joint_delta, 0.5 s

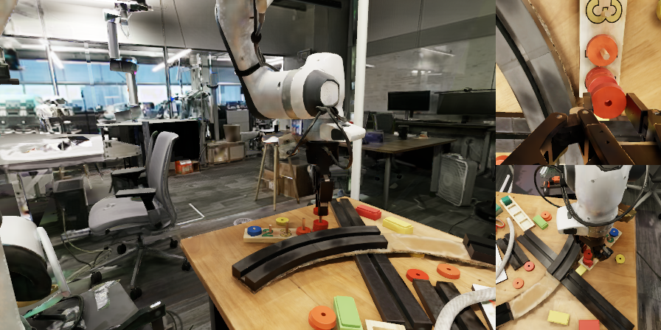R joints 11 26 -3 -114 1 141 52, 607 83 83, 0 0 -100, 70 71 0, 35. Camera 83 -277 338, 62 75 -23, 77 -64 -3

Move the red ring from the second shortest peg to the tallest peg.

R500508500499501510502490
